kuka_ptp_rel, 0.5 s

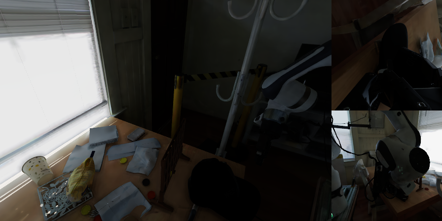R joints -4 -1 -21 -151 42 110 -48, 323 19 151, -12 77 -63, 15 64 76, 49. Camera 288 590 642, 59 -61 -53, -71 -70 3

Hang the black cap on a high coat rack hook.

PTP_REL {A1 -9.40, A2 21.56, A3 0.95, A4 8.72, A5 8.08, A6 -16.69, A7 -18.04}
GRIP(48.8)
